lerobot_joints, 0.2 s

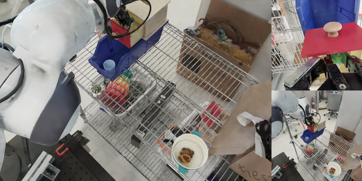R joints 4 48 27 -79 -38 135 49, 741 307 208, 30 1 -95, 7 100 3, 28. Camera 285 -218 925, 34 35 -87, 71 -70 0
{"j1.pos": 3.8, "j2.pos": 47.9, "j3.pos": 27.2, "j4.pos": -79.3, "j5.pos": -38.3, "j6.pos": 134.9, "j7.pos": 49.2, "grip.pos": 32}

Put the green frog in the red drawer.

{"j1.pos": 5.5, "j2.pos": 54.6, "j3.pos": 27.6, "j4.pos": -69.2, "j5.pos": -38.2, "j6.pos": 132.0, "j7.pos": 39.3, "grip.pos": 0}
